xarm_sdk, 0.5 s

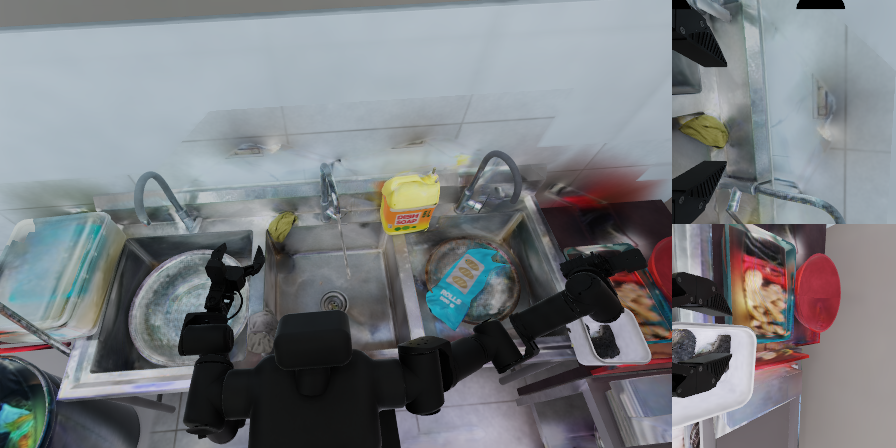R 198 -893 215, -12 -70 -70, -99 7 10, 49. L 481 224 231, 96 -16 -25, -17 -99 -1, 108. Camera -118 -50 1254, 53 -3 -84, -8 -100 -2
right.set_servo_cartesian([197.7, -893.1, 215.3, 171.6, -44.6, -88.2])
right.set_gripper_position(386)
left.set_servo_cartesian([481.4, 224.4, 231.0, -178.4, -75.6, -11.1])
left.set_gripper_position(850)

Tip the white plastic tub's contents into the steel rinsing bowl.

right.set_servo_cartesian([201.9, -903.2, 169.0, 172.3, -44.4, -89.3])
right.set_gripper_position(384)
